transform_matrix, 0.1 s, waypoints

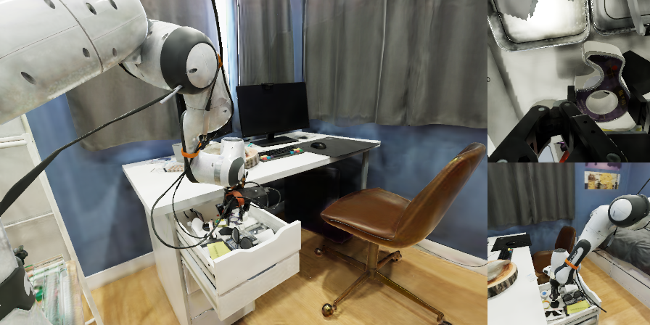R 594 320 -110, 6 16 -98, -98 19 -2, 48. Camera 138 -388 369, 57 77 -28, 79 -61 -6
matrix: -0.186 -0.981 0.056 0.594 -0.967 0.193 0.163 0.320 -0.171 -0.024 -0.985 -0.110; gripper: 0.048

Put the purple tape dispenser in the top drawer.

matrix: -0.160 -0.983 0.095 0.608 -0.971 0.174 0.165 0.326 -0.179 -0.066 -0.982 -0.121; gripper: 0.029
